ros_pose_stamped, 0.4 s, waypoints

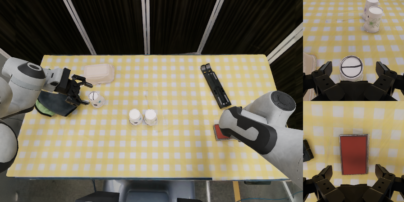R 432 -379 89, -1 0 -100, -99 -14 1, 85. L 542 318 106, 0 -71 -71, -100 -3 2, 85. Camera 224 -20 867, 37 4 -93, 7 -100 -1
right_pose: {position: {x: 0.4317, y: -0.3788, z: 0.0893}, orientation: {x: 0.755, y: -0.656, z: -0.002, w: 0.001}}
right_gripper: {position: 0.0849}
left_pose: {position: {x: 0.5415, y: 0.3180, z: 0.1056}, orientation: {x: 0.665, y: -0.641, z: 0.267, w: 0.275}}
left_gripper: {position: 0.0846}

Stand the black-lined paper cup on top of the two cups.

right_pose: {position: {x: 0.4318, y: -0.3788, z: 0.0891}, orientation: {x: 0.755, y: -0.656, z: -0.002, w: 0.001}}
right_gripper: {position: 0.0850}
left_pose: {position: {x: 0.5487, y: 0.2910, z: 0.0715}, orientation: {x: 0.670, y: -0.636, z: 0.276, w: 0.267}}
